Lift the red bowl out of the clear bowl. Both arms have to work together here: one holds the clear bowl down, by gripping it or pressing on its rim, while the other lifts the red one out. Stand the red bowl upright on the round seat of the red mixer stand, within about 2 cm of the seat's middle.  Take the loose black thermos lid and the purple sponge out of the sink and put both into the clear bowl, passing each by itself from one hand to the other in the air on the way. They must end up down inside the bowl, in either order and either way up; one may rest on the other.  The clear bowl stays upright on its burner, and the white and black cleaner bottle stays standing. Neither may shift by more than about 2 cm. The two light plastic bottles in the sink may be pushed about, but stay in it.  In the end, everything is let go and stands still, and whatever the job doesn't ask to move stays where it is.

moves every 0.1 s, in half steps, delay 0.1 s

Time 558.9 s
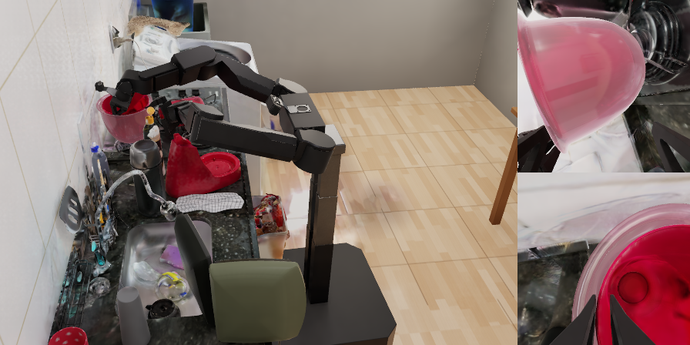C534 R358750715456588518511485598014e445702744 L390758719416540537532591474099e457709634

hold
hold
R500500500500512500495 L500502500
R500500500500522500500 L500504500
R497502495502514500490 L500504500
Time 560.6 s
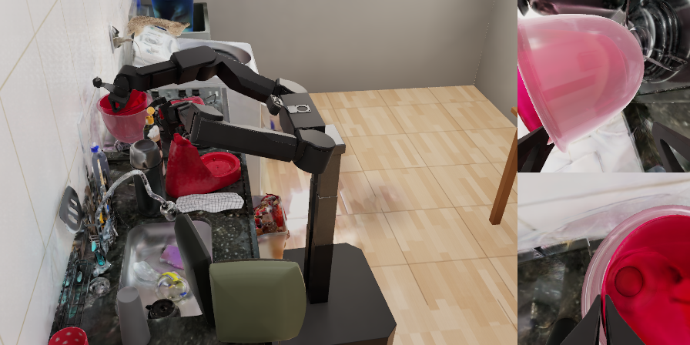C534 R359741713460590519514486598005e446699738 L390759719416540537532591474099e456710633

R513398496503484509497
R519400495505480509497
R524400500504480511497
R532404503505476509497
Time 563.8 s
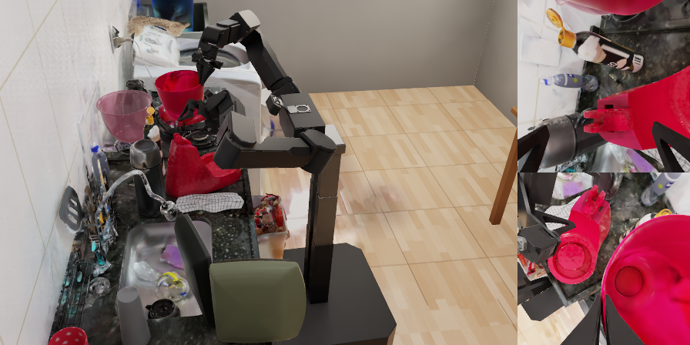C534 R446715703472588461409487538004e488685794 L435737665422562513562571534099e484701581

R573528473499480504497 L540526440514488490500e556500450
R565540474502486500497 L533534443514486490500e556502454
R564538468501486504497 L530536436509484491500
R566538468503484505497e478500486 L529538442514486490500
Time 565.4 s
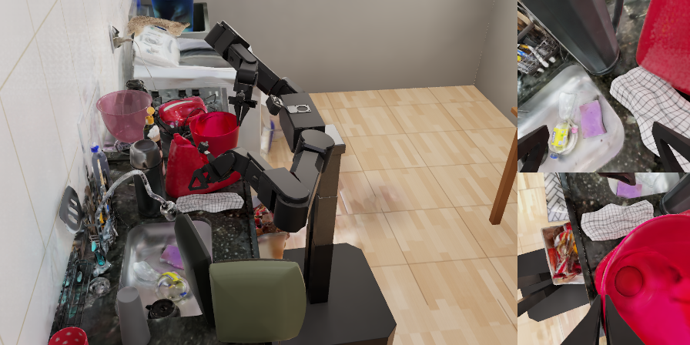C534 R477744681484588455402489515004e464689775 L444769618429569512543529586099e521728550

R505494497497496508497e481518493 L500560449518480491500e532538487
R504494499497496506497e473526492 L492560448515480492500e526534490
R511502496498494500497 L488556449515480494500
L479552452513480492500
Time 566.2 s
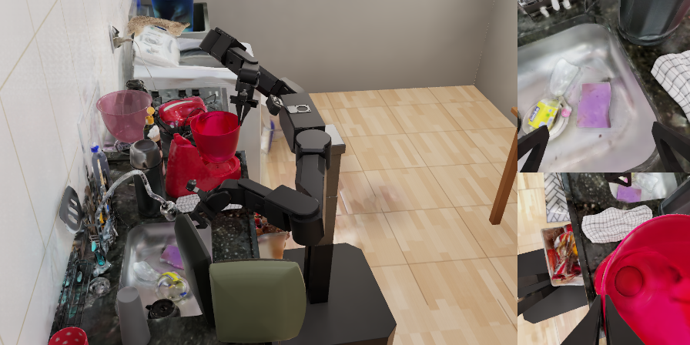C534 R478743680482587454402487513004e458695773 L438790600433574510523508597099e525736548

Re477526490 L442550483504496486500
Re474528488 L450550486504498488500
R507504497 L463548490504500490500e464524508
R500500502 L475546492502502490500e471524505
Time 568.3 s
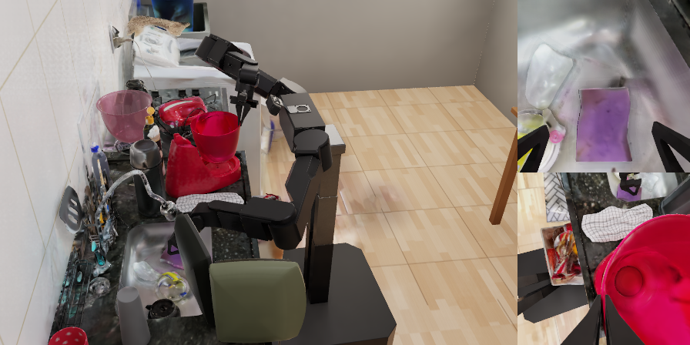C534 R478743680481587454402486514004e453700771 L424810597445582516527500596099e511743551

hold
R502510500 L499504506502500498493
R502520502 L498510510504502499493
R503532505 L495522507507502495500
R501540506 L495536503509502491500
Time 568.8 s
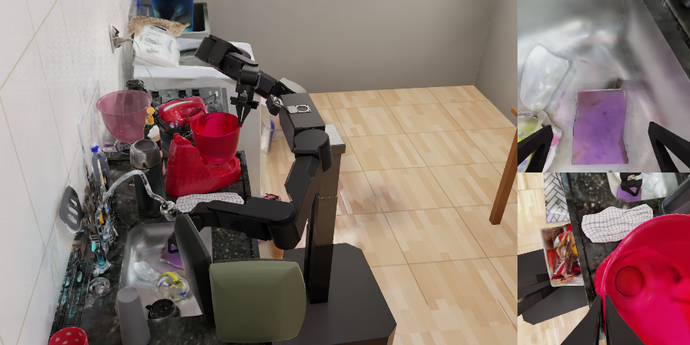C534 R478746680481586452402486514004e452701770 L423812599447582521529495596092e510744552

R501540504 L494542497506504487500
R501532504e484518485 L497542493503504484500
R502518502e488514488 L495526491500502490500
R504514503 L499524492
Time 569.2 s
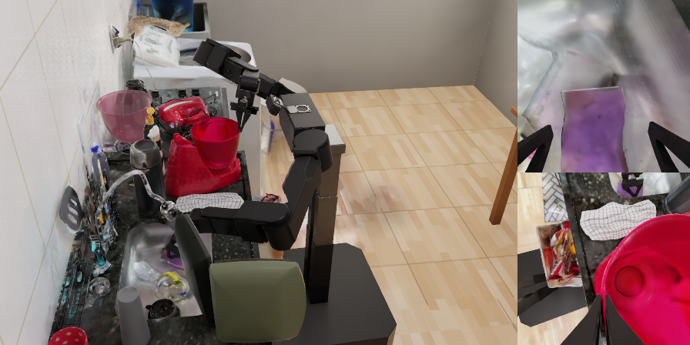C534 R478751681481586453402486514004e450703769 L422817599454586524531490594092e507745553

R502508500 L503524494499500496500
R500508500 L505526497497502493500
R500506500 L502522498
R500504500 L500518498
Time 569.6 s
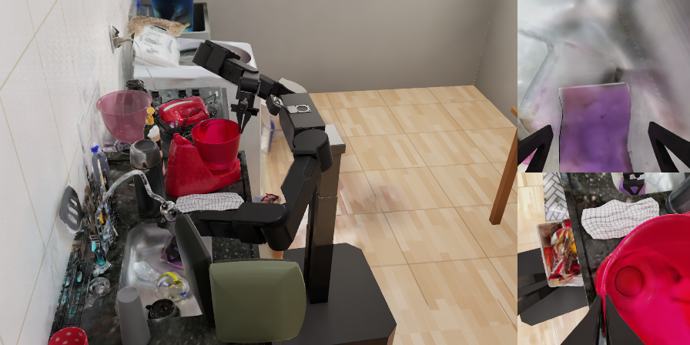C534 R478751681481586453402486514004e450704768 L423821599457587524532490594092e505746553

R500504500 L503520494
R500504500 L503518496
R500504502 L500518498
L502512498
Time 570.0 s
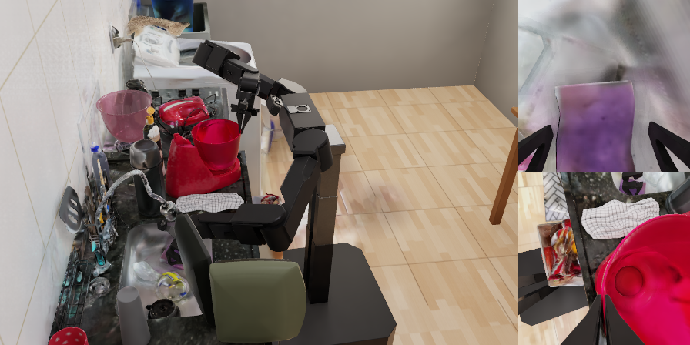C534 R478751681481586453402486514004e450704768 L423823599457587524532490594092e505747554

L502508498
L501504496
L501504496
L501504496
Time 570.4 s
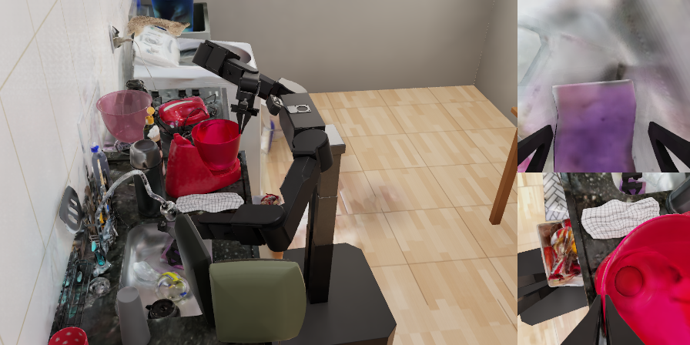C534 R478752681481586453402486514004e450704768 L423824599457587524532490594092e504747554

L500504498
hold
hold
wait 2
R500500500500500500529 L500500500500500502463
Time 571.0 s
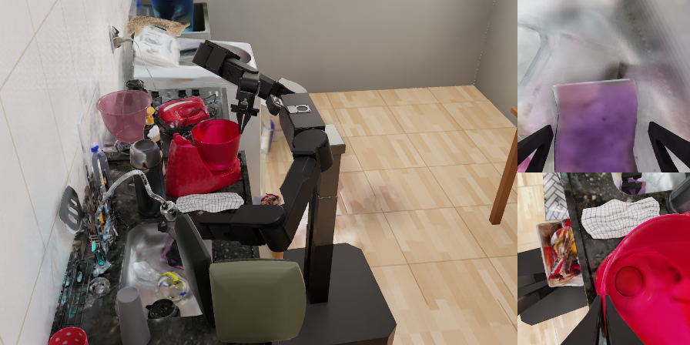C534 R478752681481586453402486514004e450704768 L423824599457587524532490594092e504747554

R500500500500500500529 L500500500500500502463
R498500500500500500522 L502500500500500500477
hold
hold
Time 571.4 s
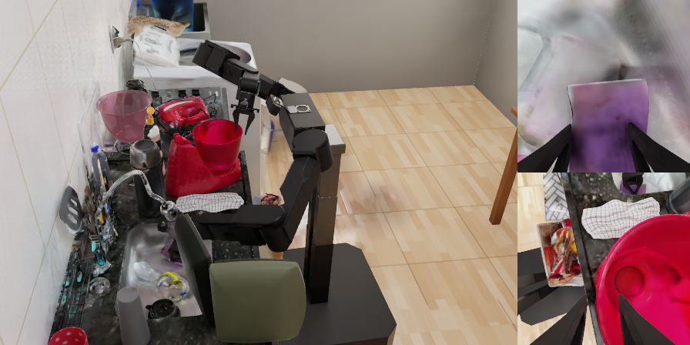C534 R479752681481586453402486513032e450704768 L423824599456587523532491594054e504747554

hold
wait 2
R500486500 L500494500
R500472500 L500486500
R494446497496502499500 L498466498499498504500
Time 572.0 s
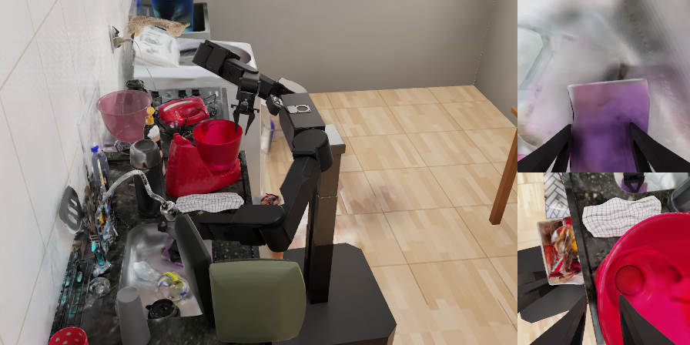C534 R479750681483588455402487512032e451704770 L423824599457587523532491594054e505747553

R490422498490504498500 L497448493499496506500
R475414502483508495500 L493430491495492519500
R467418507479510493500 L487418490493486533500
R458426511476514486511 L503418507493492533500
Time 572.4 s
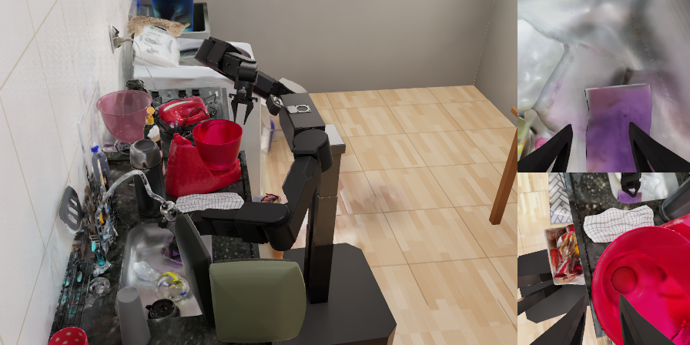C534 R476738682484585449402490515032e453705777 L422815595447583515524498597054e509745552

R454430511474514486511 L511418518491496529500
R447440514475514482520 L518416525496498528500
R445444514475512482515 L524416528500500528500e545498487
R441444513473514481522 L536424526502500527500e551500486
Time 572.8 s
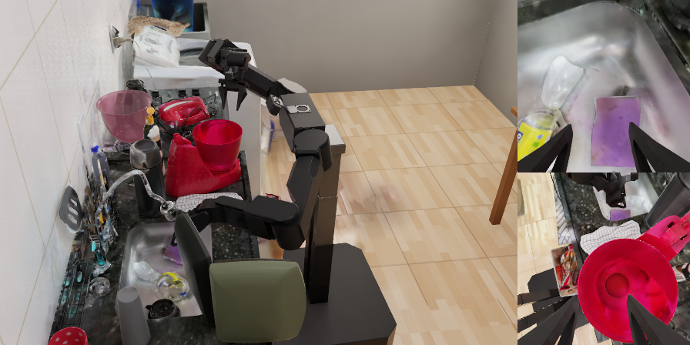C534 R467726685487577437403502523055e456712786 L424800597430571508520508598054e516742550

R441446513473514481515 L544438531504502525500
R439446515473512481513e493552519 L546448542502508523500
R437448514473512479506e488554510 L541446547501510520500
R436450510473512479500 L533440546499512520500
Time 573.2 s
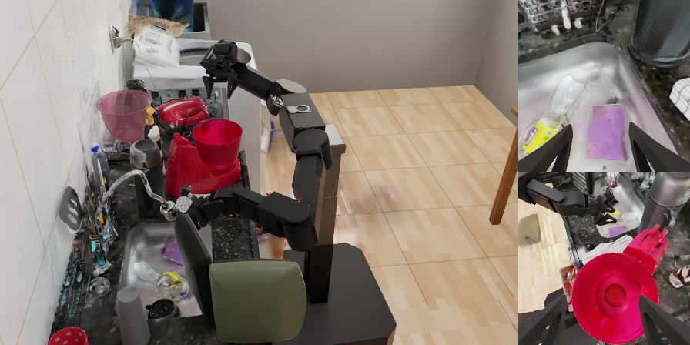C534 R457717687491566426406518528074e457720791 L432789603420559510519510598054e523742548

R433448514474514484500 L527436547501514518500
R433448516474514484500 L517432543499514518500
R431452515475512480500e485542494 L509422542499514520500
R433454514473512479500e478546486 L507424544499516518500
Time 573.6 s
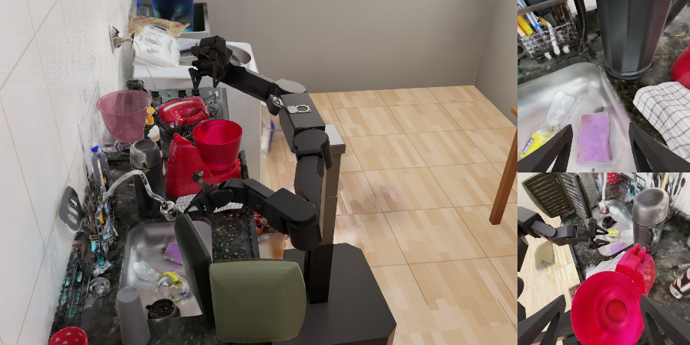C534 R445708690491555417411533531074e455726792 L435778611415550517527513595054e526740548

R434452506471510481500 L507426544497516516500
R445458503476508484500 L505426543497516516500
R448462506480508485500 L503424547497518518500e494502501
R463474504485504490500e477528476 L502426551496520515500e486504502
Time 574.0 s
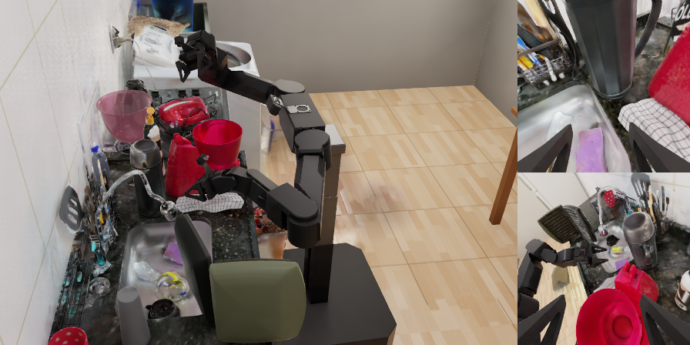C534 R433700692489542410417546532074e452732790 L436765619413543525535518592054e525738548

R476484500489500492500e476530472 L500430551497518516500
R489492494493498495500 L500434549498518514500
R494496497 L500428551496520515500
R496496499 L498426548496518515500
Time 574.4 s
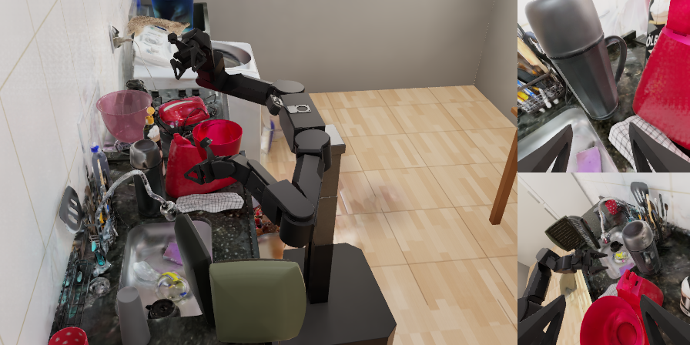C534 R431698692491539408419550530074e450735788 L437753628414537535545524586054e522738549

R498496500 L497430546498516514500
R498496500 L494430548498516514500
R498496500e492510489 L489430543496514514500
Re490510488 L488432547496514514500e455494515
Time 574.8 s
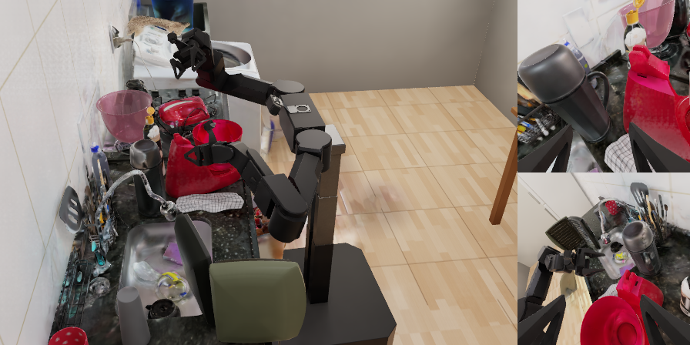C534 R431697692490539408419550530074e450735788 L437742638416532544553531579054e515735551

R501502496 L488432547496514514500e453494517
R498504500 L486436550498516514500
L484438548496514514500
L484432548496512514500
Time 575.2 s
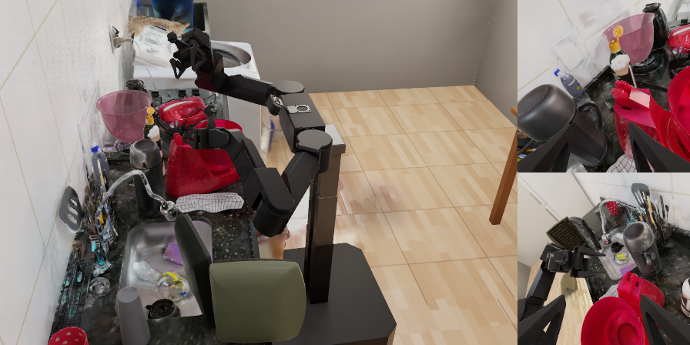C534 R431697691491538408419551529074e449736787 L435730649420528553560538571054e505732555

L486434550496514514500
L486438552496514514500
L484438550496512514500
L486438552496512514500
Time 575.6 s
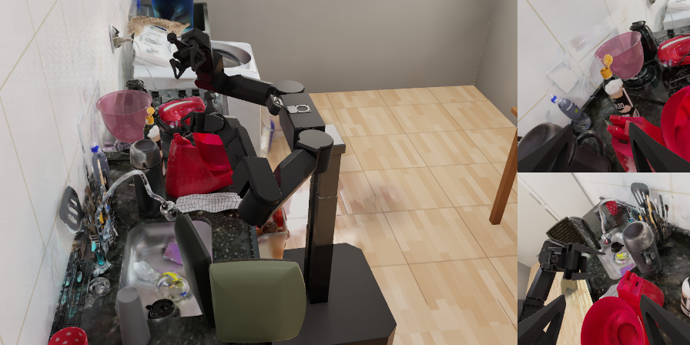C534 R431698692491538408419551529074e449736787 L433722659424525560564545563054e497728559

L486442548496510512500e454482533
L487456530499506508500e468492523
L490462525501506506500
L491468521499504506500
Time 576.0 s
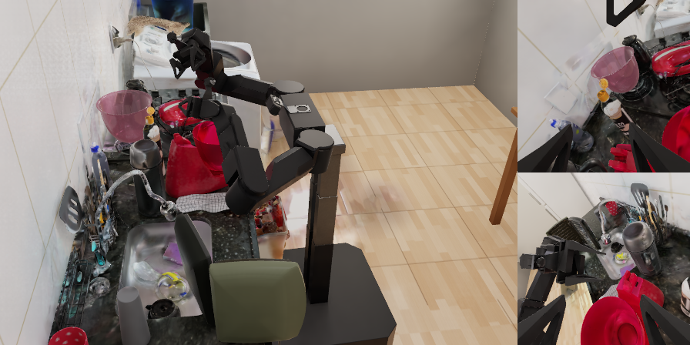C534 R431697692491538408419551529074e449736787 L431715667427523564565549557054e489725565

L492464523499504506500
L496468524497506506500
L494474513499502506500
L493476509501500504500
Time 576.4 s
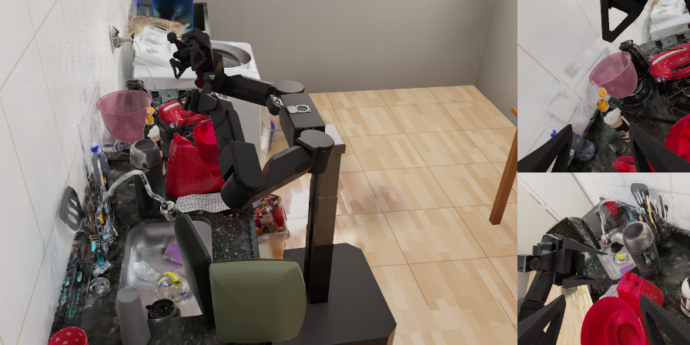C534 R431697692491538408419551529074e449736787 L431712670428522566566552554054e487723567

L496480512499502504500
L498478514499504504500
L498478512
L496478512499502504500
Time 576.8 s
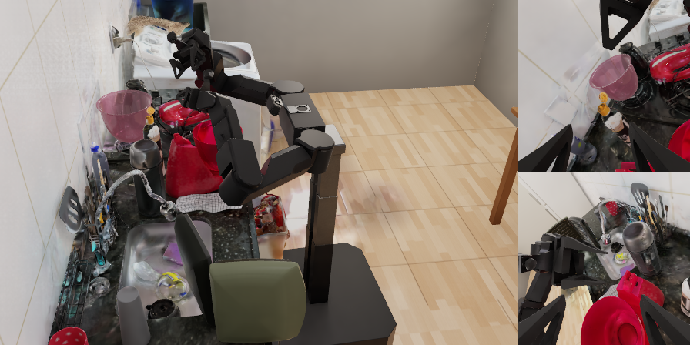C534 R431698692491538408419551529074e449736787 L430710672429522567566553553054e486722569

L498480510
L499484506
L500488502
L500488502
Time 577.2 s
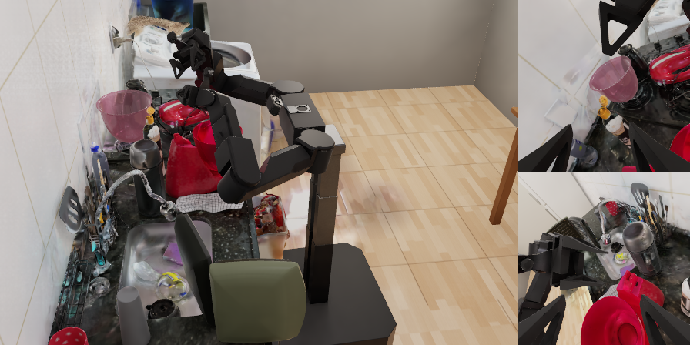C534 R431698692491538408419551529074e449736787 L430709673429522567566554552054e485721569

L500488502
L500488502
L500490502
L500494500
hold
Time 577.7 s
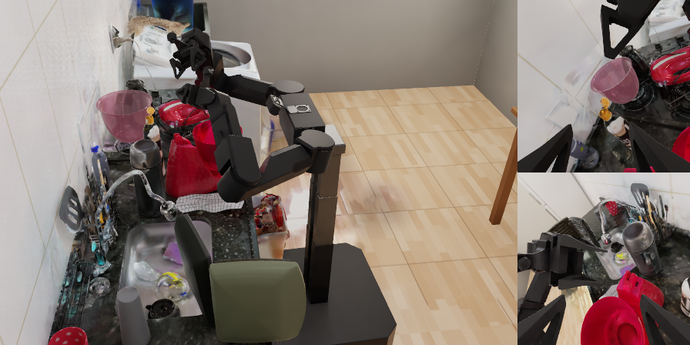C534 R431697692491538408419551529074e449736787 L430708673429521567566554552054e485720570

hold
hold
hold
L502510488499498494540
L503520478498494488540
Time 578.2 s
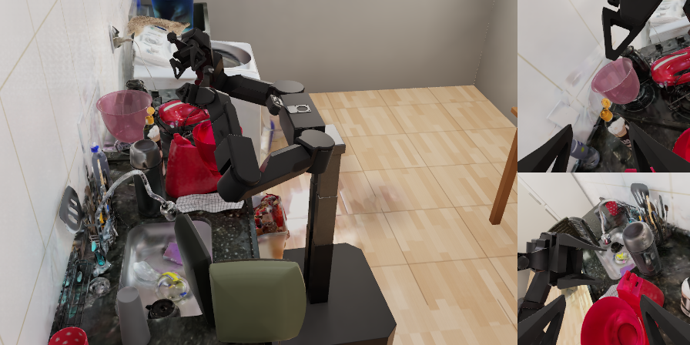C534 R431697692491538408419551529074e449736787 L430708673430522567567553552068e486720569

L505534458497488481532
L509544443496486475512
L514552439494486473500
L513554441493486470500
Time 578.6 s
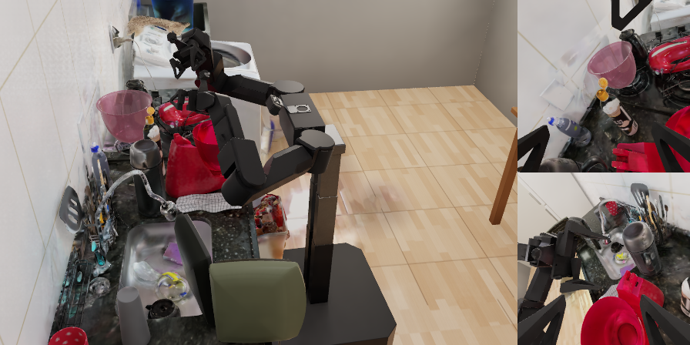C534 R431697692491538408419551529074e449736787 L430714664428536560569543557099e490721565

L515556446495488471500
L515554444496486473500e530524474
L515560444494484473500e528528476
L516562448496486473500
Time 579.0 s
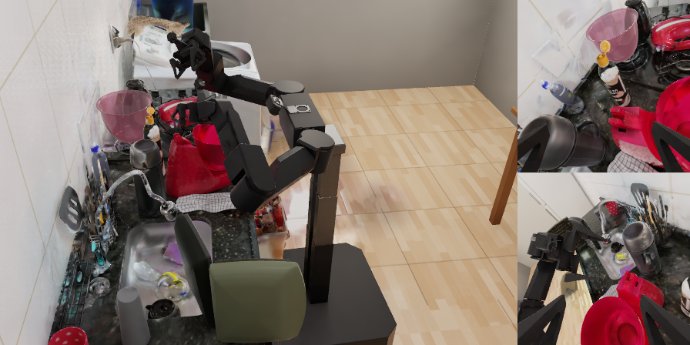C534 R431697692491538408419551529074e449736787 L432723652431552550570532564099e497723561

L518560450498486475500
L517562446498484475500
L520568449498486475500
L520570451498486475500
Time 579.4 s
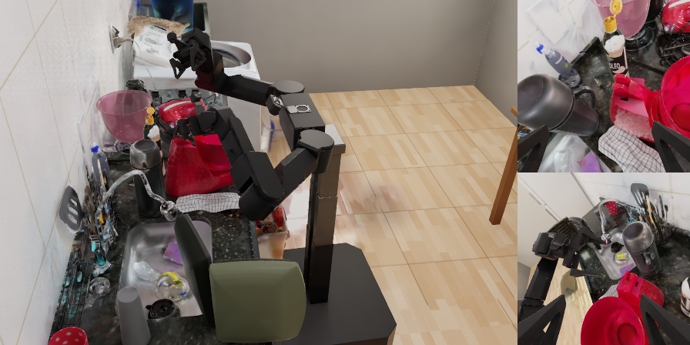C534 R431697692491538408419551529074e449736787 L435732642434562543567522571099e503727557

L522572451499484478500
L522572453499484480500
L525576455499486480500
L525576457501486482500
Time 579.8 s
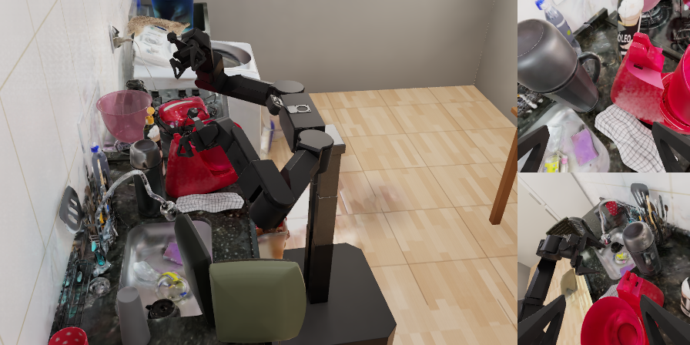C534 R431697692491538408419551529074e449736787 L438744631438570535559512580099e511731553

L525576457501484482500
L527576458501484484500
L527576460502484486500
L527578460502484488500
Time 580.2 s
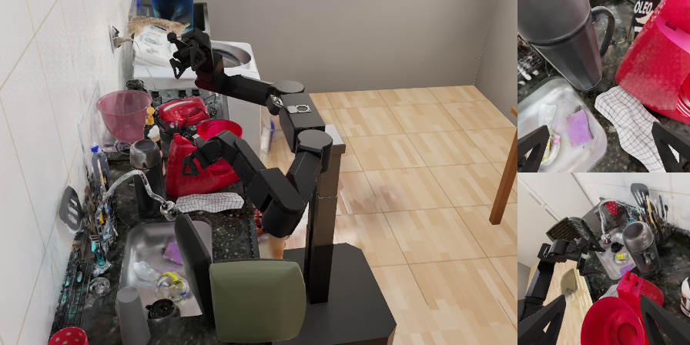C534 R431697692491538408419551529074e449736787 L441756623440574529549506587099e518734550

L524578461502484488500
L524578463502486488500
L520578463502486490500
L520578461502484490500
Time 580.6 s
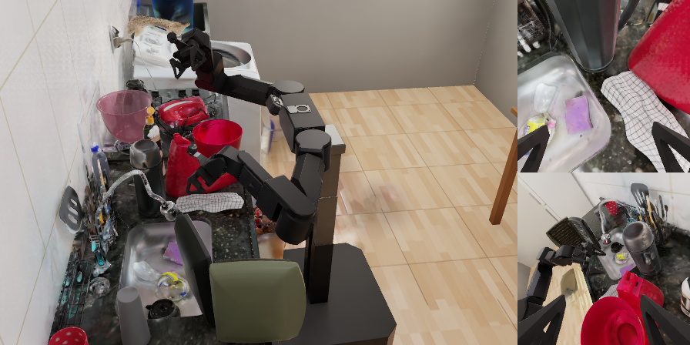C534 R431697692491538408419551529074e449736787 L442766616440576525541502591099e524737548

L518580462502484488500
L514580466502486490500
L503578466502488490500
L498578461502488488500e507526497
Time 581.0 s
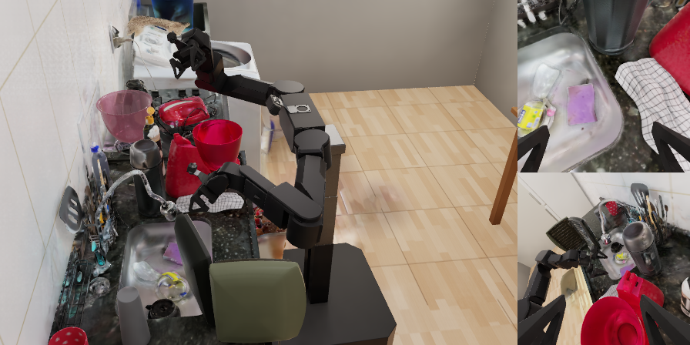C534 R431697692491538408419551529074e449736787 L443779610441578521532498595099e528740547

L483574457502488488500e496528499
L474570459504488488500
L461560465502490490500
L457564477502496488500
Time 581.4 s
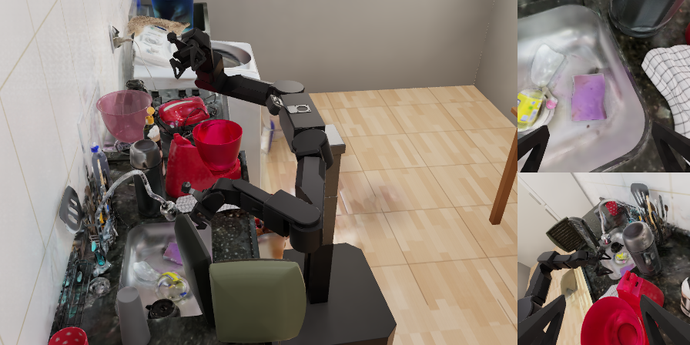C534 R431697692491538408419551529074e449736787 L438790602444580519525495597099e526743548

L476552488502498490500
L482550485502496490500
L483550491501500492500
L481556493502500490500
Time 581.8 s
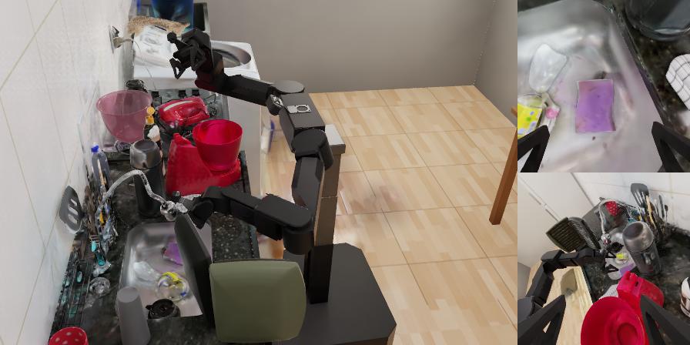C534 R431697692491538408419551529074e449736787 L431798600448583520525492596099e521746549

L492540497501500492500
L495534495501498494500
L498536498503500494500
L498540500503500492500
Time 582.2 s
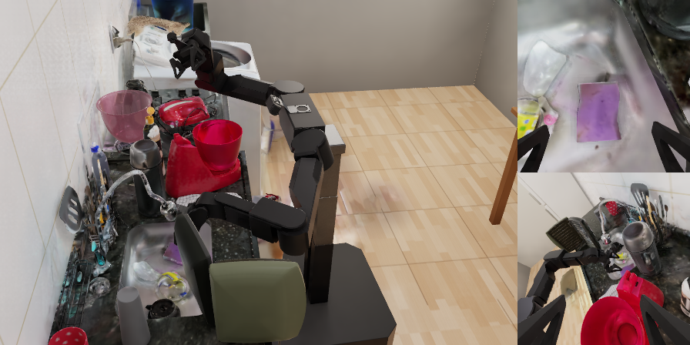C534 R431697692491538408419551529074e449736787 L429801600448583521525491596099e518748549

L500536500501500492500
L500530500501500494500
L504528503
L504530501503500494500
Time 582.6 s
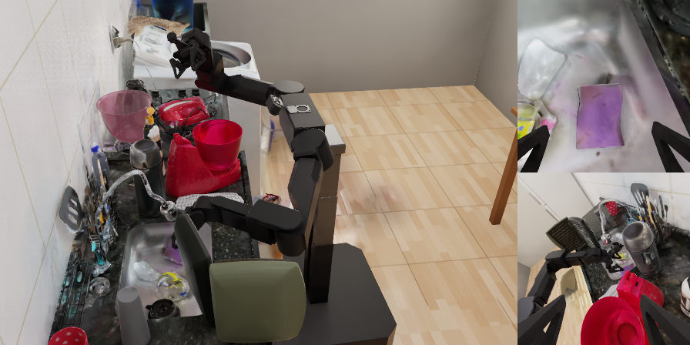C534 R431697692491538408419551529074e449736787 L427804599449584521525490596099e516749550

L504532503503502494500
L504530501501500494500
L506524501
L508518503
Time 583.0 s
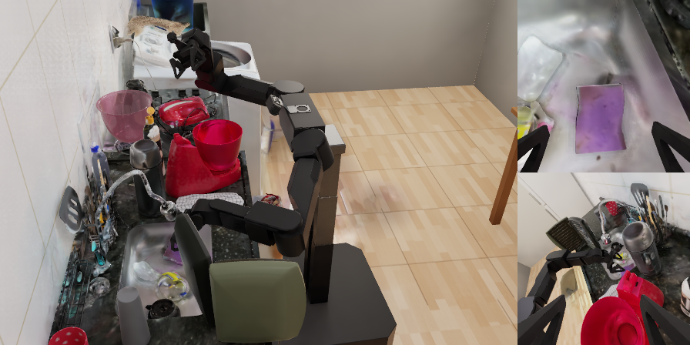C534 R431697692491538408419551529074e449736787 L426806600450584523525489596099e516750550

L508516503
L508516503
L508516503
L508514503
L504508501
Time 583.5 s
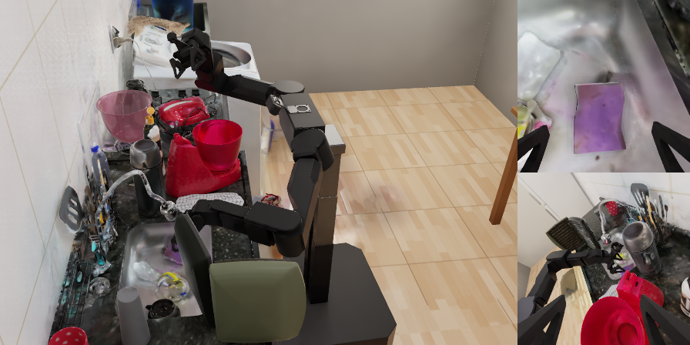C534 R431697692491538408419551529074e449736787 L427808600452585523525489596099e515750550

hold
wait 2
L499508504502500498493
L499516508504500499493
L493532509507500495500
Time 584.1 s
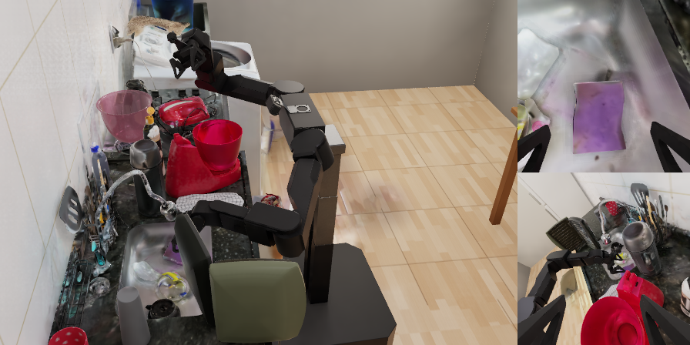C534 R431697692491538408419551529074e449736787 L427809601452584523525488596092e514751550

L489544506507502493500
L488548500500504490500
L493544495492506489500
L493524495493504493500
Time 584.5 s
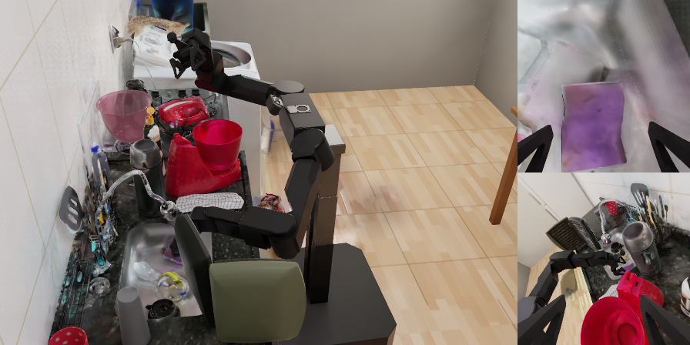C534 R431697692491538408419551529074e449736787 L426818602458587526528485595092e511754552

L497516495490502498500
L501514494488500502500
L504516501489502502500
L503508509493504503500
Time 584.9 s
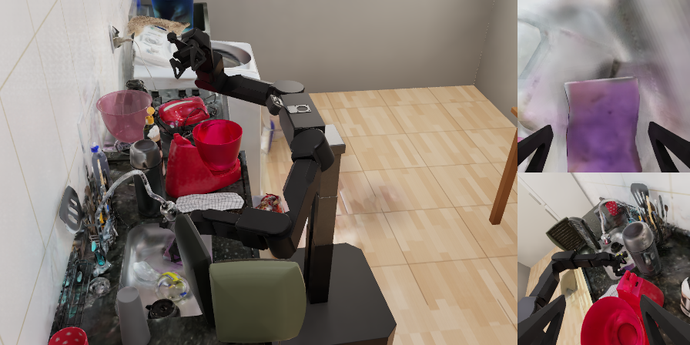C534 R431697692491538408419551529074e449736787 L425822600459589519528493596092e508755553

L504508511
L505512509498502502500
L503514507
L505510509
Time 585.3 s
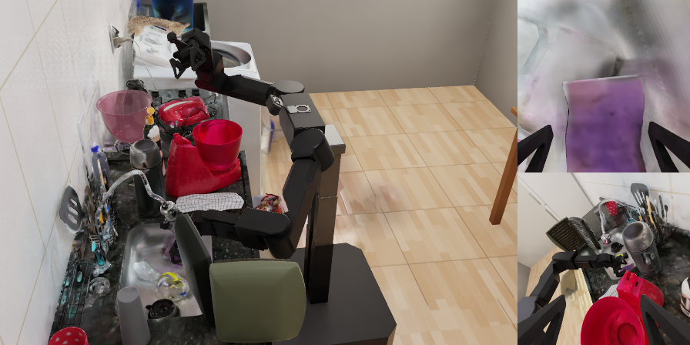C534 R431697692491538408419551529074e449736787 L426824600458589517528494596092e508755553

L501506506
L499506504498502502500
L500504502
L501502504
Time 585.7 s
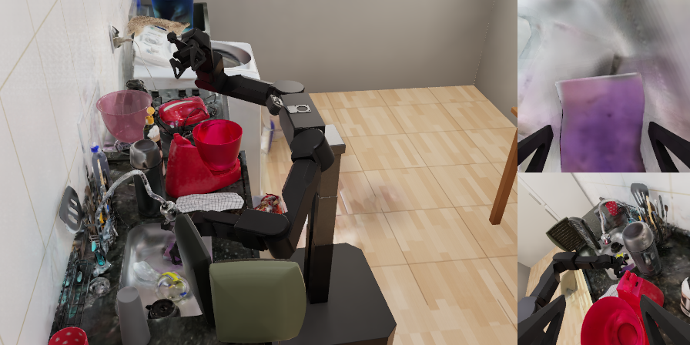C534 R431697692491538408419551529074e449736787 L426825601458589517529495596092e507756553

hold
hold
L500500502500500500463
L500500500500500500463
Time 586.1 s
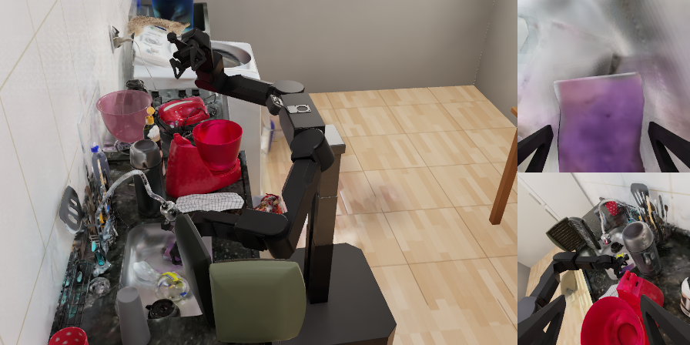C534 R431697692491538408419551529074e449736787 L426825601458589517529495596078e507756553

L500500502500500500477
L500500502500500500485
L500500502500500500485
L500500502500500500485
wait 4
L498492498
L497486493
L492468485
